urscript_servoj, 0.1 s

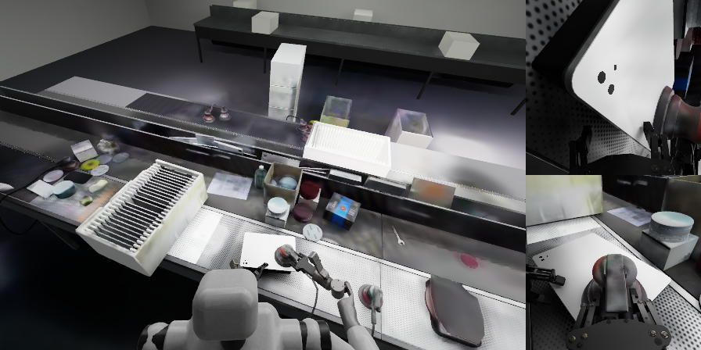R joints -32 50 7 -103 38 -7 36, 393 -256 146, 71 66 -25, 69 -72 3, 39. L joints 3 10 45 -109 -95 -4 45, 359 -104 64, 59 -55 -59, 43 -40 81, 72. Camera -123 -56 1286, 70 -4 -72, -2 -100 3
servoj([-0.5539, 0.8640, 0.1298, -1.7910, 0.6553, -0.1167, 0.6217]) # right
rq_move(117) # right
servoj([0.0550, 0.1832, 0.7805, -1.9000, -1.6617, -0.0658, 0.7767]) # left
rq_move(0) # left

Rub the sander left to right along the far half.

servoj([-0.5788, 0.8619, 0.1392, -1.8029, 0.6527, -0.1258, 0.6222]) # right
rq_move(255) # right
servoj([0.0664, 0.1918, 0.7805, -1.8788, -1.6588, -0.0731, 0.8044]) # left
